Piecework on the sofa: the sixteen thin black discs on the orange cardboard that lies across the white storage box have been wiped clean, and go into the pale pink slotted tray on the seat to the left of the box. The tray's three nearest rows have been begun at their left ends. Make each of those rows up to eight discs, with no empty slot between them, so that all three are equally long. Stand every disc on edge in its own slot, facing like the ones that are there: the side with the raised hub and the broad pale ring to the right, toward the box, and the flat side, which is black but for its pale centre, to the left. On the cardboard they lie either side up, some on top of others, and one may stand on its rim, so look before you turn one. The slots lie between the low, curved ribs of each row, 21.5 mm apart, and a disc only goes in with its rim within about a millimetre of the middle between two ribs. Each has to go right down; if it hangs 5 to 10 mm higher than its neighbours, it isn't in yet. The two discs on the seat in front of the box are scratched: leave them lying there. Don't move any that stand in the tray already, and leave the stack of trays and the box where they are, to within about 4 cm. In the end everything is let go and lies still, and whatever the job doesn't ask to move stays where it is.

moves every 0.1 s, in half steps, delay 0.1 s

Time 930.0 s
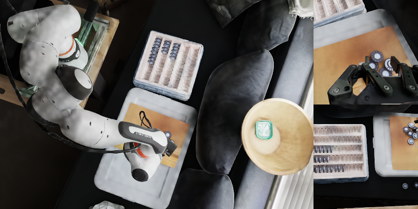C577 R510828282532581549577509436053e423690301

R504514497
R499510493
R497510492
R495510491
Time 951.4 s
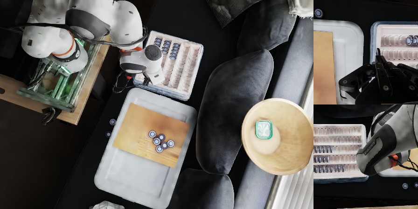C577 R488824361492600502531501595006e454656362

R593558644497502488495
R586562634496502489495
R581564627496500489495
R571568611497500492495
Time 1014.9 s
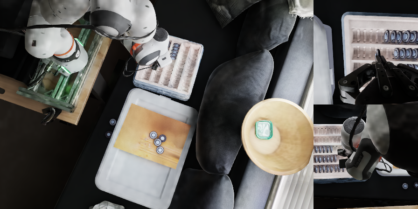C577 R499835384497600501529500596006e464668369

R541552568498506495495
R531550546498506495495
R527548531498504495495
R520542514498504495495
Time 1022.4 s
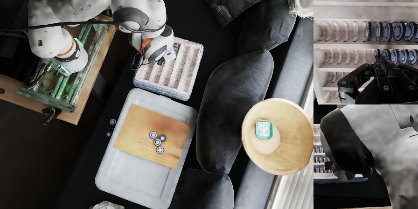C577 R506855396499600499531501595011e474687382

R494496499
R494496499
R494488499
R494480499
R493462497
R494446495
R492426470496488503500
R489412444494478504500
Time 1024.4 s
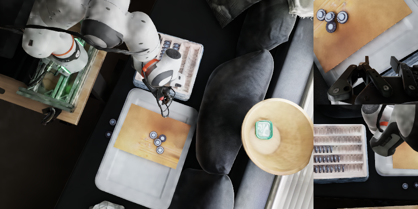C577 R502827323484591462437520575053e461666356

R490466331487434536500
R492480332489438537500
R493500344490444535500
R495520353491450533500
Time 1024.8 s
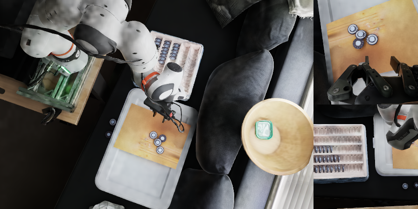C577 R500823301481586452417512554053e460667351

R498536384494460526500
R500544407495468520500
R504540440498478514500
R507532463498484508500
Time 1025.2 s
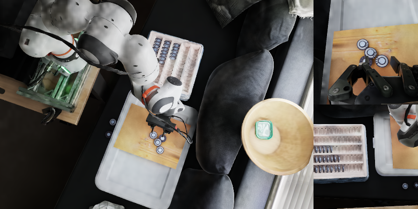C577 R498827284479581446408502539053e462673346

R508518484501490503500
R508506493500492500500
R507498495501494498500
R507496495501494498500
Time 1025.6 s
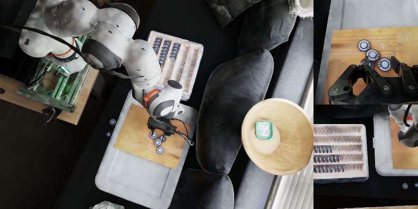C577 R498830282478581445407501537053e463677345

R504496495501494498500
R504496495501494498500
R504496497501494498500
R504496497
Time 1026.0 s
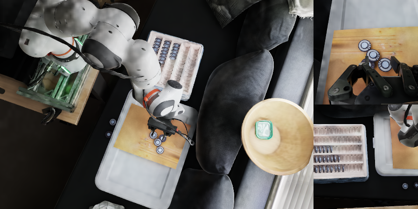C577 R499830282479581445407501536053e463677345

R502496496
hold
hold
R500498504
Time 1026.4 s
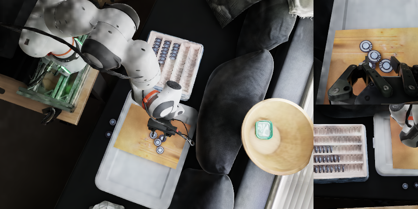C577 R499830281481581445406501535053e463677345

R500498504
R498498504
R496498503
R495498502
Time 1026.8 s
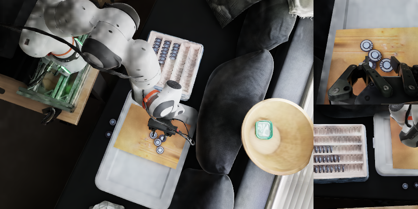C577 R500830281481581445406501534053e464677345

R495498502
R495498502
R497498501
hold
hold
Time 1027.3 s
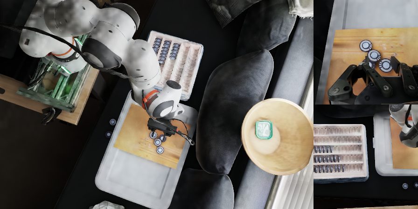C577 R499830281481581445406501534053e463677345

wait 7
R498512490499500502507
R499524479499500502507
R498540463499500502506
R497558450
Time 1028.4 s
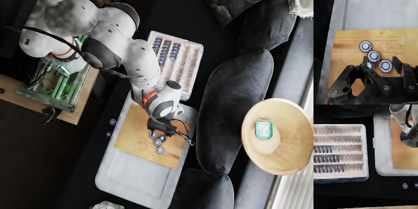C577 R499830281480581444406501535060e464677345

R503568448497500501500
R508572451
R512568466
R517562479
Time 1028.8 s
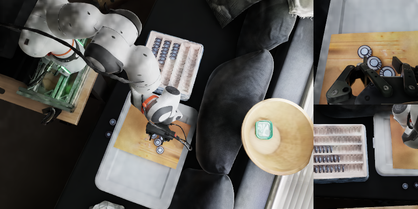C577 R496836275478580444407500536060e465683342

R518554486
R517546488
R516536490
R514528489
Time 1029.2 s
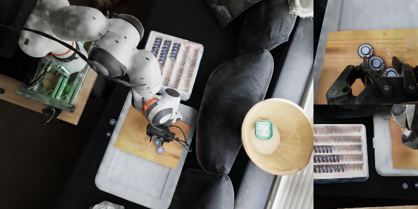C577 R497840274478580444407500536060e466687342

R513522491
R513520491
R513520491
R511520492
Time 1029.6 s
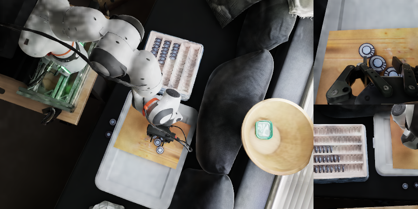C577 R498841274479580443406500535060e467688342

R505516494500498500460
R502512496502498501460
R501504498502500501460
R502502501503500499460
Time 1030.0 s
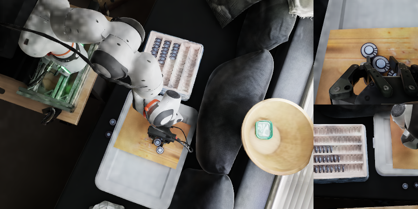C577 R498843273480579443406501535045e467690341

R500502504503500499460
R500502504502500501460
R499502506502500501460
R499502506
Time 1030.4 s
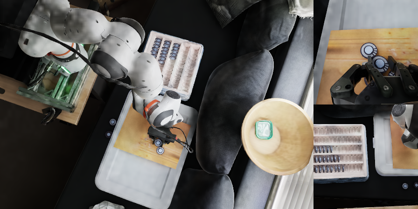C577 R499843273480580443406501535042e466690340

R499502506
R499502506
R499502506
R499488506504500500490
R498472508507500499490
R496452513517498497490
R493432519524498496490
R481426535540498495490
R472424553553498492490
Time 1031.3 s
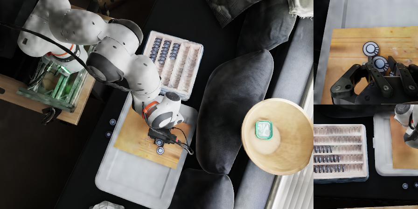C577 R500841273483584449406501534042e463687336

R464440576570496487490
R456456592581494483490
R453468602587492480490
R456474605588490478490
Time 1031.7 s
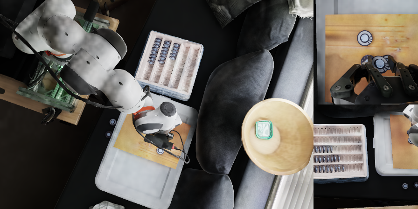C577 R498835283491599486406496534042e444678320

R459478609586488477490
R461484614586488477490
R469492620587488475490
R476500624588488473490
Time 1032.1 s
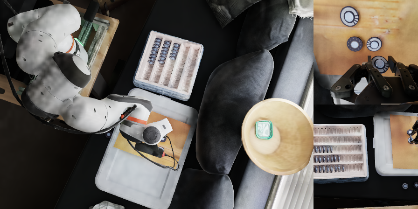C577 R492831294503596527405495531042e419681304

R485510615578488475490
R496518602568488477490
R503528581550490484490
R509532569536490489490
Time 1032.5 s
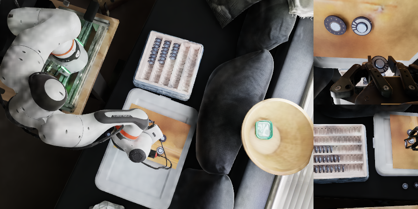C577 R488833303512583554404496528042e404692296

R510528553520490494490
R509522542512490499490
R502508537508488502490
R500498533505488503490e529490505
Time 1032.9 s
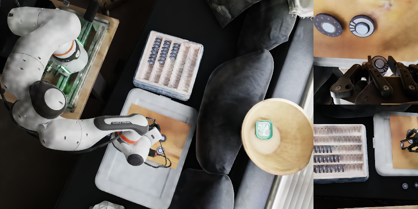C577 R490838306516578561404497529042e401701294

R497496534505488503490
R493496537505488503490
R492496536505488503490
R492496536505488503490
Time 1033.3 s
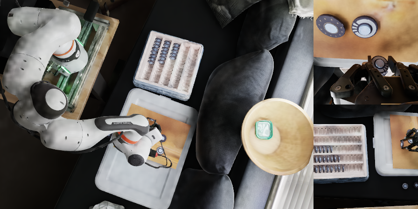C577 R490838306516578561404498529042e402701294

R492496536505488503490
R489496532505488504490
R487498523503492504490
R484498510500494504490
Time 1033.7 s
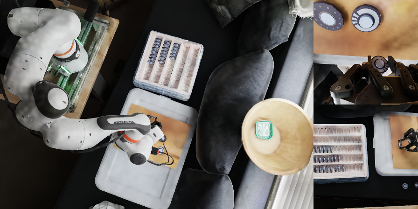C577 R491838310514576563403497525042e404701294

R487496500
R487496498
R494496499
R497498501
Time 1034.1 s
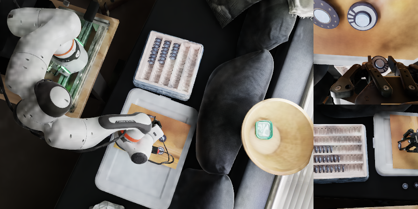C577 R490837310512577563403496523042e405700295

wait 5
R503506499
R504510500
R504514500
R505518498
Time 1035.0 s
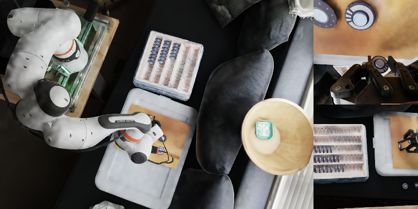C577 R489837310511577563403495523042e405699295

R507520499
R510524498
R514526498
R515528496
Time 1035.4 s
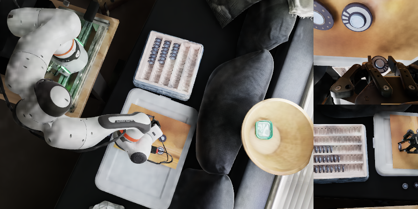C577 R488838310510577563403494523042e405699295

R516524494
R517522493
R517518493
R517518493
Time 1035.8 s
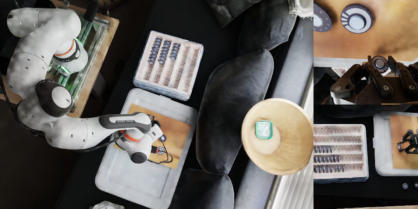C577 R488839311510577563403494523042e406700295

R516516494
R514516493
R513516495
R511512496
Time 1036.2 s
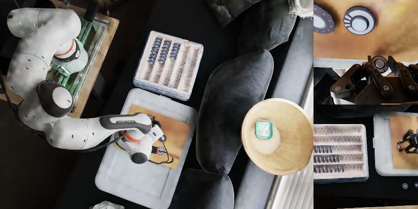C577 R489840310511576563403495523042e406701295

R505508498
R504506497
R504506497498500499514
R504506497498500499513
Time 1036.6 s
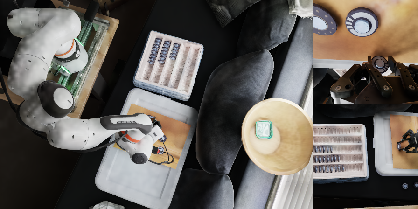C577 R490841310511576564403495523042e406702294

R504506497498500499513
R501504498498500499508
hold
R496498500
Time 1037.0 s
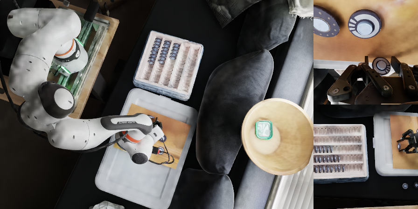C577 R490842310512576563403496524055e407703294

R496496500
R496496500
R496494500
R497494501
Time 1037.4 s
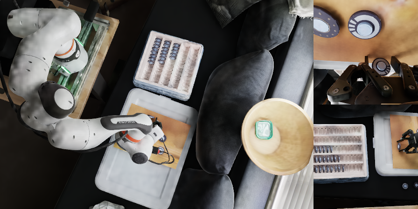C577 R490842310512577563403496523055e406702294

R497494501
R496478498
R495460497
R494432495
R493410497
R491402500500510509500
R487404505500518518500
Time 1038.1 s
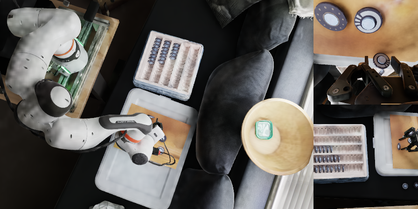C577 R491836307513578561403498523055e406699295

R488424512495532533500
R489444515490544544500
R494468517484556552500
R497486516478564560500
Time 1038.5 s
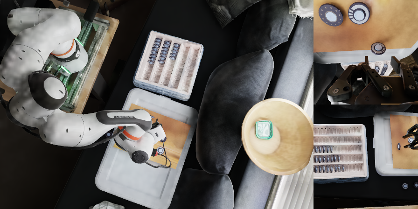C577 R491827307511581557409486538055e407688298

R496492513473568560500
R496490509472570558500
R496486505471572552500
R493484501468574549500
